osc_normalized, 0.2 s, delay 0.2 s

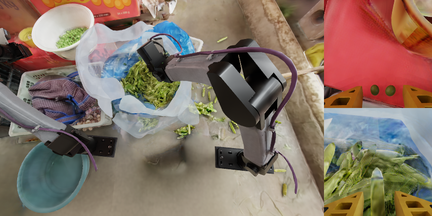R 419 65 216, 74 15 -65, 21 -98 1, 28. L 395 735 241, 49 27 -83, 47 -88 -1, 37. Camera 25 -16 737, 28 7 -96, 9 -99 -5

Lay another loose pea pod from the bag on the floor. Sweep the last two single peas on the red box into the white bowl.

[0.004, -0.004, 0.000, 0.000, 0.000, 0.000, 0.39, -0.001, 0.001, -0.002, 0.000, 0.000, 0.000, 0.20]
